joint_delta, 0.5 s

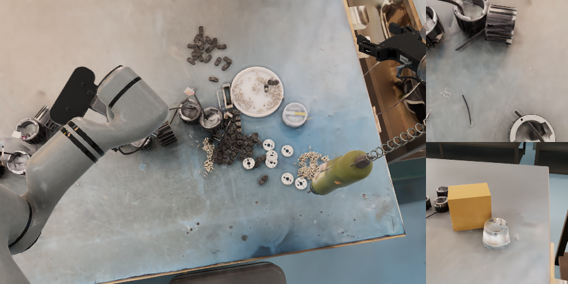R joints 23 103 -57 -91 -135 -76 153, 512 -333 180, 76 20 -61, 25 -97 0, 64. L joints -69 -98 126 60 128 91 -287, 423 187 61, 16 24 -96, 84 -55 0, 24. Camera 175 27 845, 25 -3 -97, -13 -99 0

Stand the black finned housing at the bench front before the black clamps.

L517531456423442463608497
